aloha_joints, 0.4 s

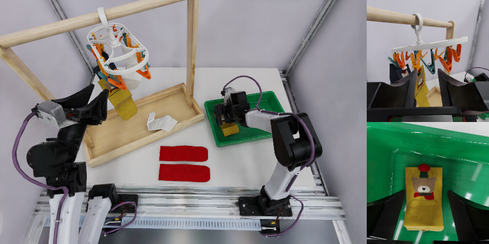R joints 16 106 56 0 -2 -4, 414 -184 25, 62 22 -75, 34 -94 1, 86. L joints 6 27 40 18 24 -14, 224 255 453, 81 -32 49, -37 -93 0, 39. Camera -121 8 864, 51 2 -86, 2 -100 -1
[0.097, 0.477, 0.704, 0.322, 0.424, -0.238, 0.45, 0.271, 1.850, 0.981, 0.002, -0.041, -0.067, 0.99]

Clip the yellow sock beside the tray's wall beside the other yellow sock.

[0.097, 0.477, 0.704, 0.322, 0.424, -0.238, 0.45, 0.276, 1.877, 1.021, 0.024, -0.044, -0.068, 1.00]
